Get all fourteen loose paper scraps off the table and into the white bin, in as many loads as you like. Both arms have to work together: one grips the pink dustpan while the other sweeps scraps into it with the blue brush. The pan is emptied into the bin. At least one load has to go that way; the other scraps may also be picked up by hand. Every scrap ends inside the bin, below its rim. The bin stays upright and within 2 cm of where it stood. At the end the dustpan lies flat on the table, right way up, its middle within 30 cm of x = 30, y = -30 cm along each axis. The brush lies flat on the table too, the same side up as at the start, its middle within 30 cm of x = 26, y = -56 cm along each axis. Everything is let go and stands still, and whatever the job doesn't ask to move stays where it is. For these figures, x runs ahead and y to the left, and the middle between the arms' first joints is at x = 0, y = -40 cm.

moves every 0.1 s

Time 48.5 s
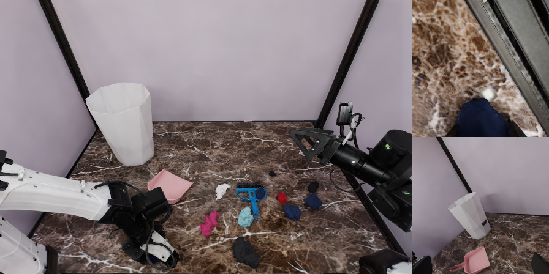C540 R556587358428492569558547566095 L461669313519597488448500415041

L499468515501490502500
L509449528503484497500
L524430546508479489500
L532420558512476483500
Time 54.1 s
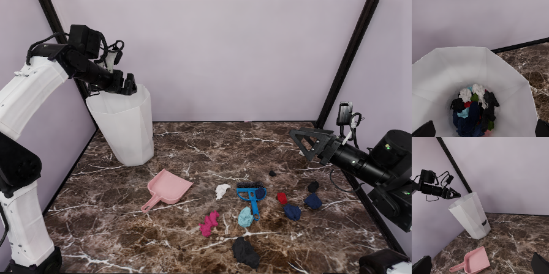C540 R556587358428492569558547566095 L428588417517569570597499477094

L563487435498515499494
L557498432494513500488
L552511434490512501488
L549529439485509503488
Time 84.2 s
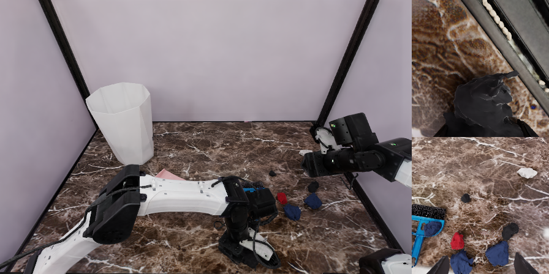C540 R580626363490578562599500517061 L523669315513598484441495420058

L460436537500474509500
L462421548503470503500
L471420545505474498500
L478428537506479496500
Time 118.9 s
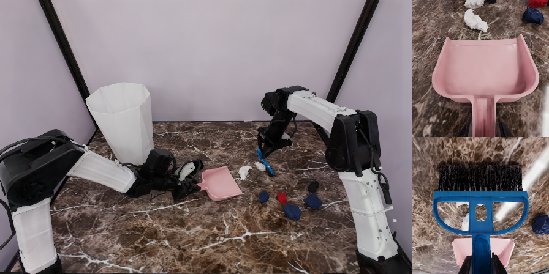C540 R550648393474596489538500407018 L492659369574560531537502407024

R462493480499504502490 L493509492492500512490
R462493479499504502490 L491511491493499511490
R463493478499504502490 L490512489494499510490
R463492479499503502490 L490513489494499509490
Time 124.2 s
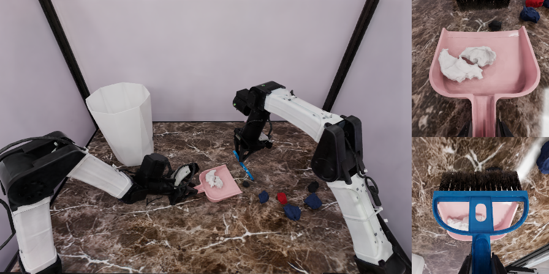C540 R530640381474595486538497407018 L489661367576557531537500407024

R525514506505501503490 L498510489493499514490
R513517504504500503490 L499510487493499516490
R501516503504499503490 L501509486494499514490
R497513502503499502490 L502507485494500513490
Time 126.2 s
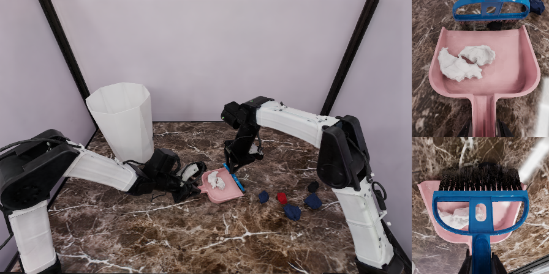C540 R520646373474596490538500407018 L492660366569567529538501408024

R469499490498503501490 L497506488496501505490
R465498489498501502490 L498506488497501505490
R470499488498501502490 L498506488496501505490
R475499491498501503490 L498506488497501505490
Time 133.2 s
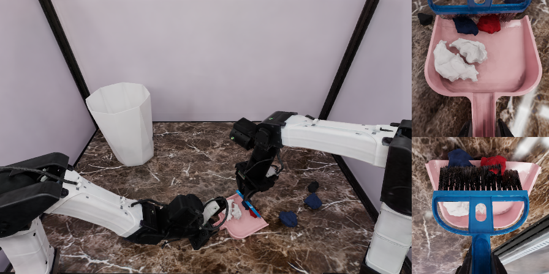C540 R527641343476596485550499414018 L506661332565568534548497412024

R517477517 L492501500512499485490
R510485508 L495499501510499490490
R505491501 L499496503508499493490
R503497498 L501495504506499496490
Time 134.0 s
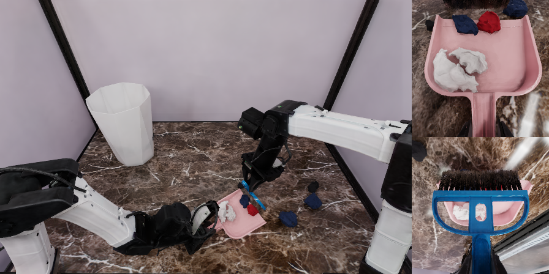C540 R531635347474595484549499413018 L504663331572558538548498412024

L501496504503499499490
L501496503503499499490
L501496503503499499490
L501496503
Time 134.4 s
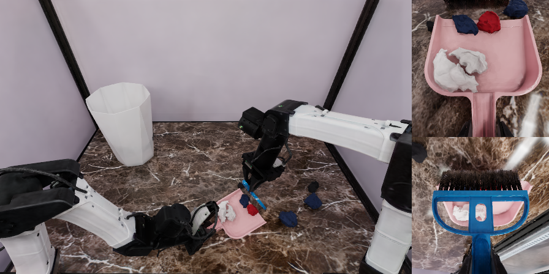C540 R531635348474595484549499413018 L504663331572557539548499412024

L501496503
L502496502
L502496502
L502496501
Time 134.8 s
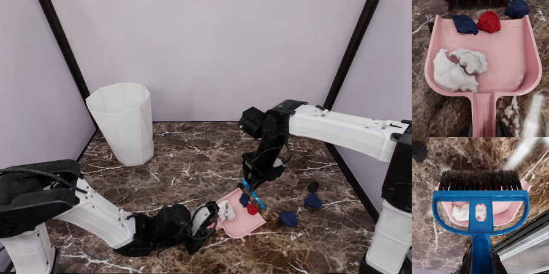C540 R531635348474595484549499413018 L504663332572557540549500413024

L502496501
L502497500
R511500501501495500490 L502497500
R522500502502491499490 L502497500
R547501509502489498490 L504494501500500497490
R567504513501489497490 L505492502501499496490
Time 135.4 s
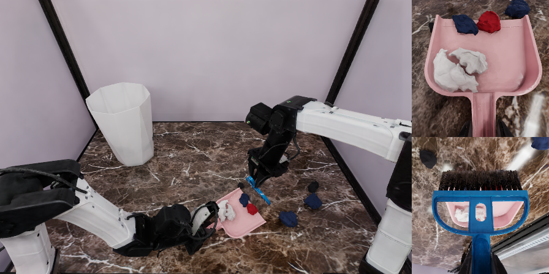C540 R538633351473595486553503415018 L504663332572557540549501413024

R585509516500490495490 L503483501503499492490
R591510517499490494490 L501475500505499488490
R591510516499488494490 L473488491504498494490
R590510515498487494490 L448501483502497501490
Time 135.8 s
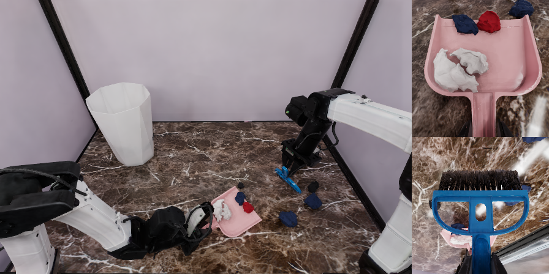C540 R561633359474596488554504416018 L501663332572554543551502414024

R589510514498488494490 L442478495501491502490
R587510516497489494490 L449455509501486502490
R579510519497491495490 L462432528501481499490
R571511520497493496490 L469416540501477494490
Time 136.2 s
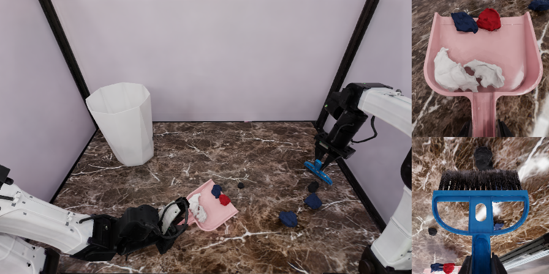C540 R592633367477597489556504417018 L481652334563556554561507421024

R552511513496494497490 L471413548501475494490
R536510508496495497490 L473413549500475495490
R517509502496495498490 L471415547499475495490
R507509498496495498490 L468416545499475496490
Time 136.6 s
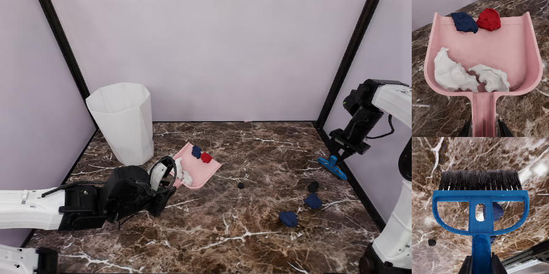C540 R603633371479597490557504418018 L474631348550554568577507437024

R503510497495496498490 L465416544499475495490
R502510497495497498490 L464414543500475495490
R502510497495498498490 L464411544501476494490
R502510498495498498490 L466411544502476494490
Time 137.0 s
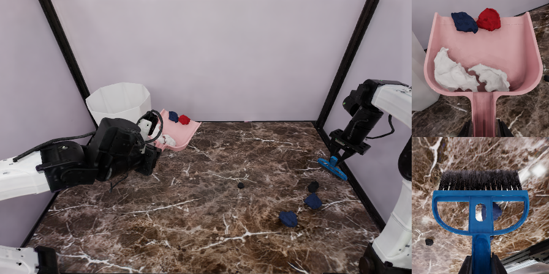C540 R603633370479597489559504419018 L463608362532553578591507458024

R502509498496499498490 L465417546503477491490
R501506499 L462422547504477489490
L455445541502479483490
L451464535500481478490
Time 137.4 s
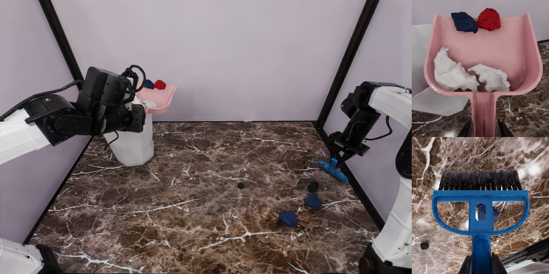C540 R604636370481597486559500419018 L449587380511552585599503485024

L463475523499487468490
L481472514499494459490
L496463510501498451490
L502455508503499447490
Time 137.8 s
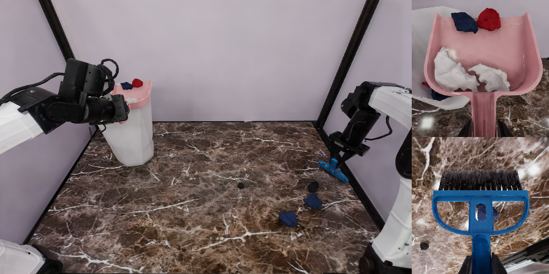C540 R604636370481597486559500419018 L437589387511556582597477502024

L503448509504497445490
L505445509504496445490
L508440509505495444490
L509434510506494444490
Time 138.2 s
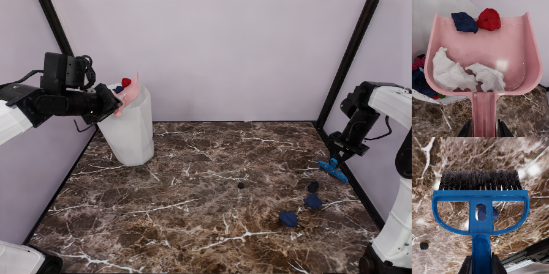C540 R604636370481597486560500420018 L433586390523554581579441518023

L509432510507494445490
L508432510507494446490
L506436510506493447490
L504439510505493447490
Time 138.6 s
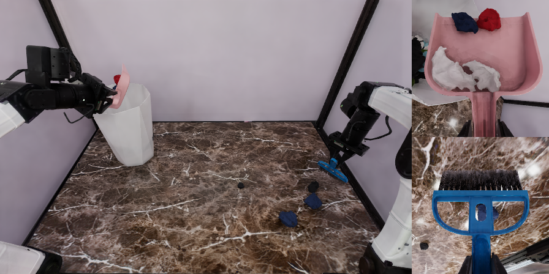C540 R604636370481597485560500420018 L431581393531547582549418529023

L501441510504493448490
L498442510504492449490
L495445510503492451490
L493448509503492453490
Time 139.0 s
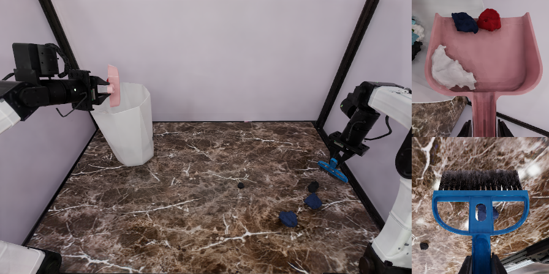C540 R604636370481597485560500420018 L427576397535540585507409540023

L492451508504494459490
L492453507505495464490
L497456504508498472490
L502458502509500479490
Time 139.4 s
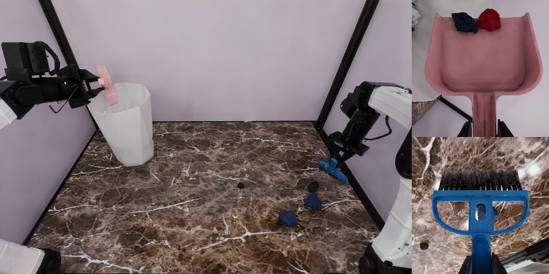C540 R604636370481597485560500420018 L420574400534535588471415545023

L507459500511503486490
L508462498511504490490
L508463498512505493490
L508464498512505494490
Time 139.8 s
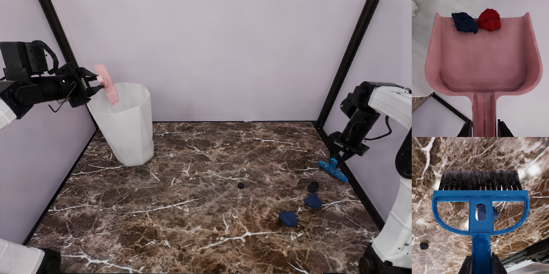C540 R604636370481597485560500420018 L420573400534533588465418545023

L508464498512505495490
L508464498512505495490
L507466498511505496490
L505470498510504497490
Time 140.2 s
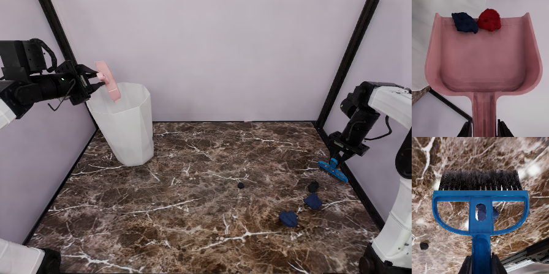C540 R604636370481597485560500420018 L422569400538528588464417542023

L503475497508502498490
L501483498506501499490
L500491497
L499496497
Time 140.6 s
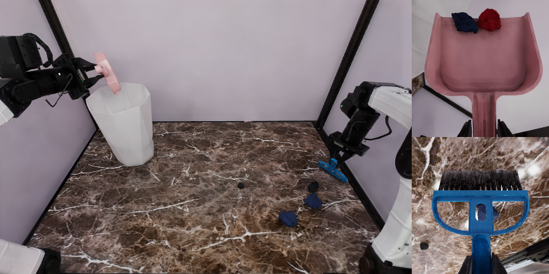C540 R604636370481597485559500420018 L423564400540522589463415538023

L499498497
L499500498
L499502500
L499504501
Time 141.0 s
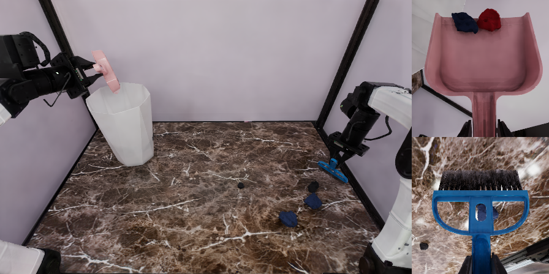C540 R604636370481597485559499420018 L423563400540521589463415537023

L499504501
L499504501
L499504501
L499504501
L499504501
L499504501
L500503497504499510490
L501501493508499519490
L512501478515503530490
L524502464519507537490
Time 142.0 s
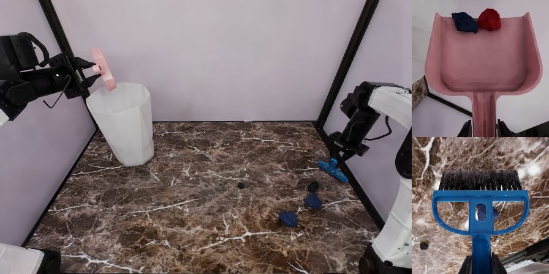C540 R604636370481597485559500420018 L423563396538520590476408530023

L538508456522514541490
L544511456524519543490
L540519468524521543490
L537529479522522544490
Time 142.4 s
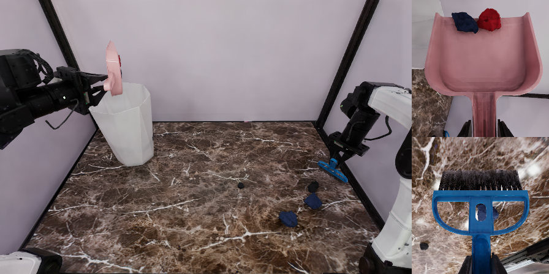C540 R604636370481597485559500420018 L435563382547516587511401512023

L535536487521523544490
L537539488520525544490
L537536487521526542490
L534532488522525540490
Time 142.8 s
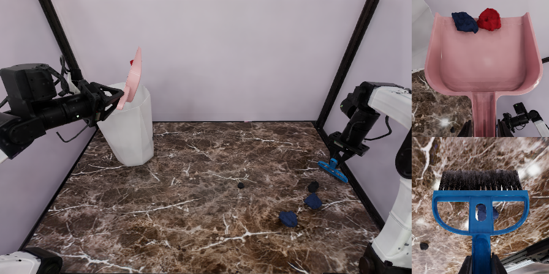C540 R604636370481597485559500420018 L443572379556522580548413489023

L535540484521523537490
L538549479519521534490
R499499499500501501490 L539565470516520531490
R498499499499502501490 L535572464515517529490
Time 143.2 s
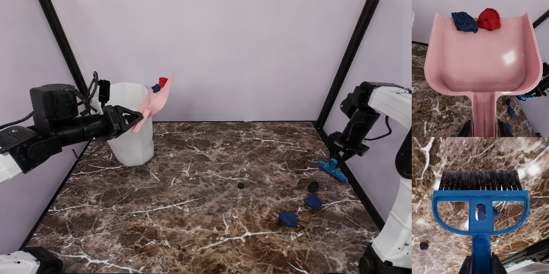C540 R604636370481597485559499419018 L455589370567531568569439461023

R487497497498504503490 L529571463516514526490
R477495494497506504490 L527569464517512524490
R451490490495506507490 L526566466517512523490
R430486485494505508490 L526566468517511522490
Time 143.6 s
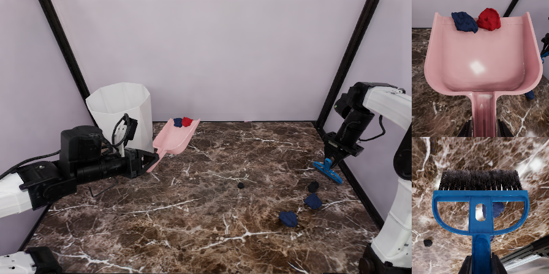C540 R597635369478596484557499418018 L465612356569540560572461442023

R414483483492504510490 L527565468518511521490
R407482482491504510490 L528565468518511520490
R408483484490505510490 L528574464514513522490
R409482490490505510490 L527581460510514523490
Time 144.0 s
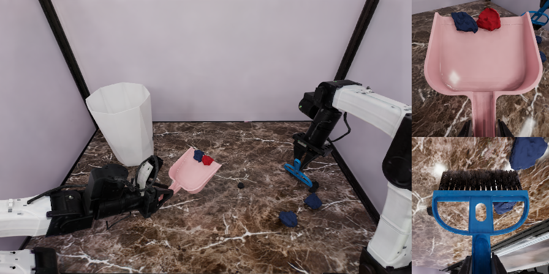C540 R572632364473594479560499420018 L473631344570547554568482429023

R408484496489505510490 L520573469506511520490
R408489498487505509490 L514564480503507517490
R407493502488506508490 L507544495502502512490
R407494506490506508490 L505531502501500508490
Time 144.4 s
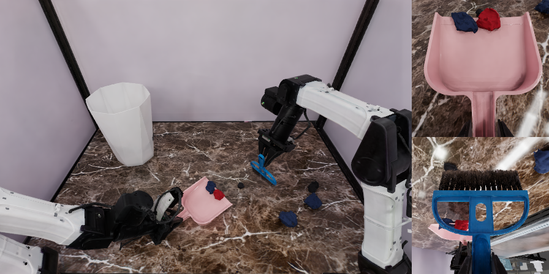C540 R539627365464589473560501420018 L478655335563562546561497421023

R411494501493506508490 L503520503501500505490
R415497494494505507490 L504512502500500503490
R428501476494505504490 L504505502
R434501467495505503490 L504501502
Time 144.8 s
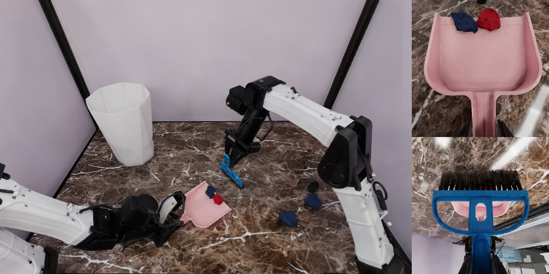C540 R514626361459587472560502420018 L478659336561565546561499421023

R437502463497503504490 L504500501
R435502464500501506490 L504500501
R449512474500501506490 L504501500
R464525482499501504490 L503501501
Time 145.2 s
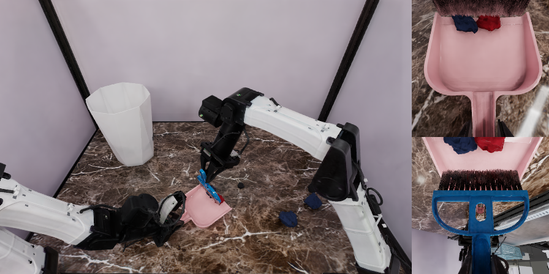C540 R497628348459586470562502422018 L479659336561564546561499421023

R484534492497502501490 L503501501
R494531500498503501490
R496519503500502503490
R497511504500502503490
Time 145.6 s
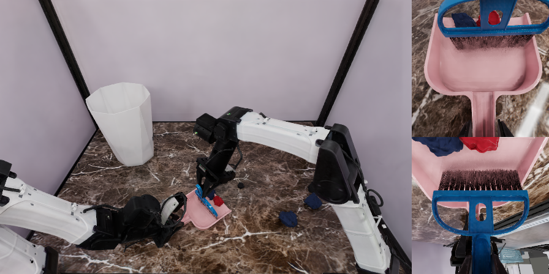C540 R496639345460586467561498421018 L478661336559566545561500421023

R498504505 L503493501502500498490
R499501505501501501490 L504492501502500497490
R503502505 L504492501502500497490
R507502507501499500490 L504492501502500497490
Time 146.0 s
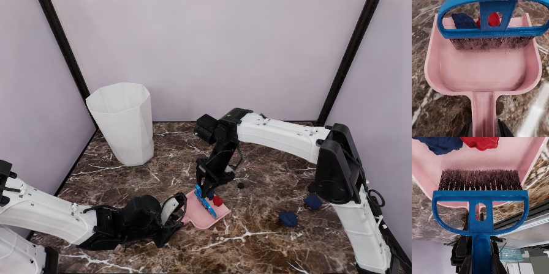C540 R495639345459585467561499421018 L478661336559567546561500421023

R514503513 L504493501502500497490
R520504517 L504493501501500497490
R527506523 L504493501501501497490
R530506526 L504493501501501497490
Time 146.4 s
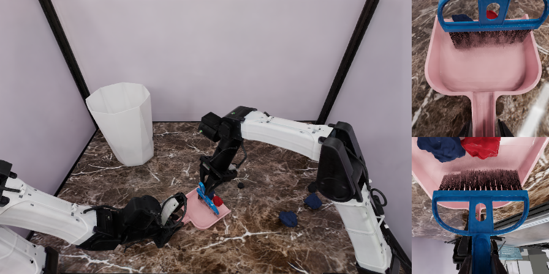C540 R498639348457584466562499421018 L478661336559566547562501421023

R532508526 L503494501501501497490
R532509525 L503494500
R530510523502500498490 L503496500
R529510522502500497490 L502497500
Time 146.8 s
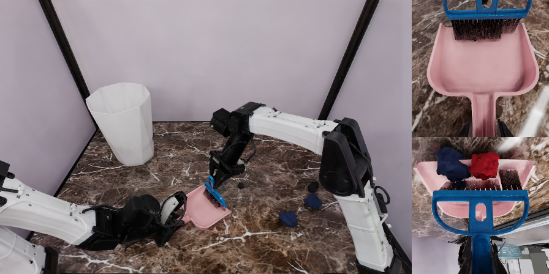C540 R505639354456583466561500420018 L479659336560564547561501421023

R524510518502500497490
R520508516502500497490
R517508510501500496490 L498504499
R515507504500499495490 L497506499
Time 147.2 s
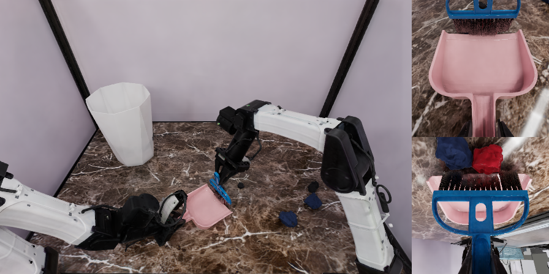C540 R509640357456583467559500420018 L480658336562562547561500421023

R514502499498498495490 L497506499
R515496496497498494490 L496506499
R511482499499499496490 L496506499499499503490
R507469504501499498490 L495506500499499503490
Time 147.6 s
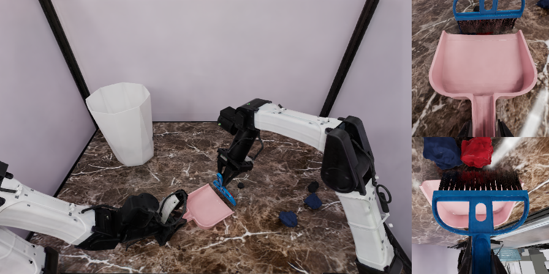C540 R511638356460585466560496420018 L481657336564561547560499420023

R501467509503499501490 L493509499498499504490
R499472509503499502490 L492510499498498505490
R502489505 L493510498498499505490
R504501503 L493510498498499505490
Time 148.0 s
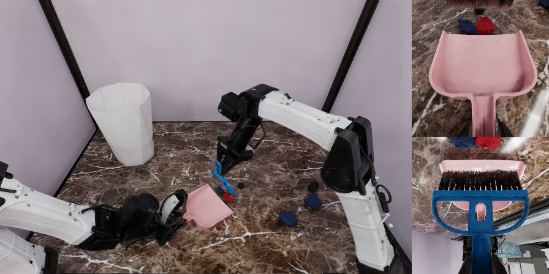C540 R510628357457585469560502420018 L481657336563562547560499420023

R504506504 L494508499498499504490
R502507505 L496506499499499503490
R502506506 L498504499
R501505506
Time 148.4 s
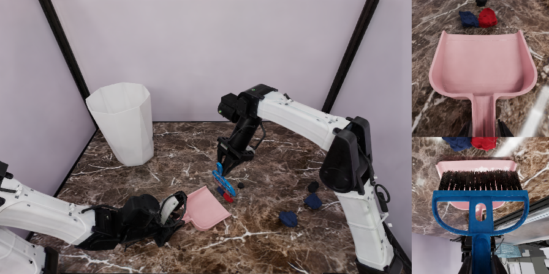C540 R510629357458585468560500420018 L479659336561564547561500421023

R501504506
R502502504
R501500502
hold
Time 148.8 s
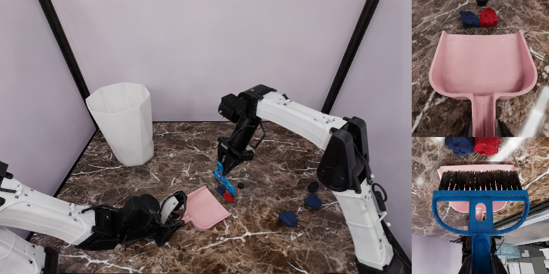C540 R511630358458585468561500420018 L479659336561564547561500421023

hold
hold
R507501504502498499490 L499502500499501500490
R515503509504496498490 L498503500499501501490
R530505522506497497490 L497504501498501502490
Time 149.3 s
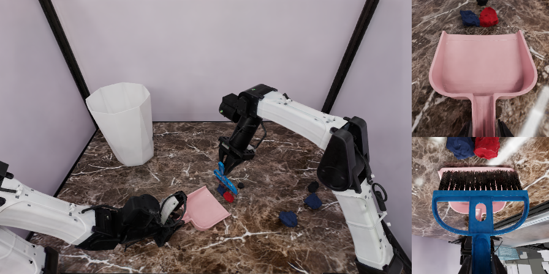C540 R513630360460586469562501422018 L479659336560564547561500421023

R543507533507498497490 L497506501498501502490
R551508543508500497490 L497507501497501503490
R553508547508501498490 L498507501497501502490
R541519537504500498490 L499506500497501502490
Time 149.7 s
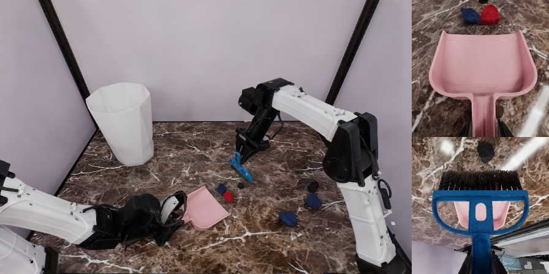C540 R528632373460589476559505420018 L479660337560565547562500421023

R528529526501499498490 L499506499497502502490
R513536512497498498490 L498506499497502503490
R504538504495498498490 L497506499497502503490
R501532500495498498490 L497506498498501503490
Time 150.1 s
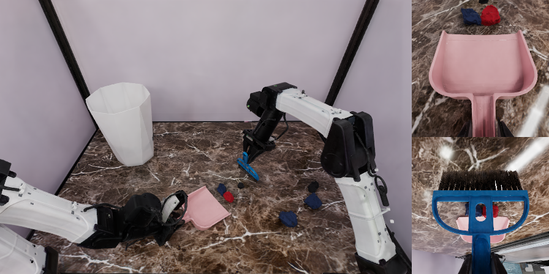C540 R534640379462589475560502420018 L479659337560565547562500421023

R500526499496499499490 L497506498498501503490
R499517499 L497506498498501503490
R498510499 L497506498498501503490
R493507497498501502490 L496506498498501503490
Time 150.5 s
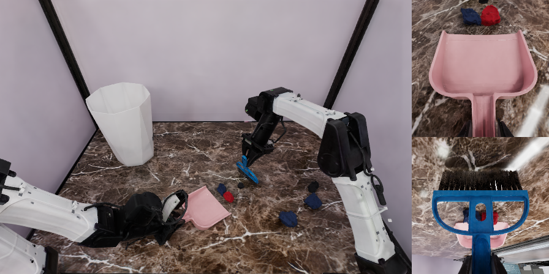C540 R534644379463589473560501420018 L479659337560566546561499421023

R489506495498502503490 L496506498498501503490
R479505488497502504490 L496506497499501503490
R472504480495502505490 L496506497499501503490
R467503474496502504490 L496505497
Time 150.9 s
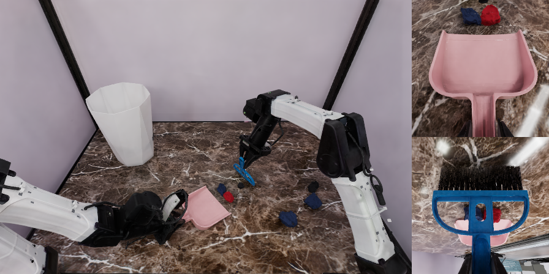C540 R530645377460587471560501420018 L479659337560566546561499421023

R464501471496502503490 L496505497
R464497471497502503490 L496505497
R465493473498503503490 L496505497
R466494473498503503490 L496505497
